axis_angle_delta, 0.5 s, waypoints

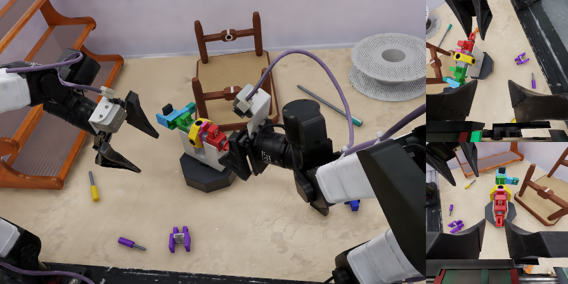R 246 -68 126, 45 87 -20, 89 -46 -3, 46. L 224 97 152, -12 -83 -55, -93 29 -23, 77. Camera -250 -196 701, 65 21 -73, 14 -98 -16

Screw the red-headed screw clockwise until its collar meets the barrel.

right position: 0.8 -0.7 -0.1; rotation: -0.53 -0.83 -0.17 12.3; gripper: 4.6
left position: 0.0 0.0 0.0; rotation: 0.21 0.97 0.12 0.1; gripper: 7.7
